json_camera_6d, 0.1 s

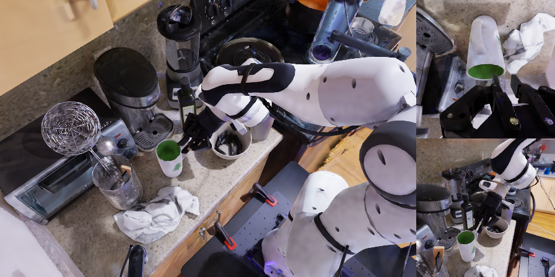R -75 24 940, -62 61 49, 39 78 -49, 27. Camera 1013, 1 -50 -86
{"arm": {"position": [-0.075, 0.024, 0.940], "rotation": [0.680, 0.117, 0.723, 0.388, 0.780, -0.491], "gripper": 0.027}}

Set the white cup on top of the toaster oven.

{"arm": {"position": [-0.078, 0.024, 0.937], "rotation": [0.501, 0.060, 0.864, 0.552, 0.747, -0.372], "gripper": 0.026}}
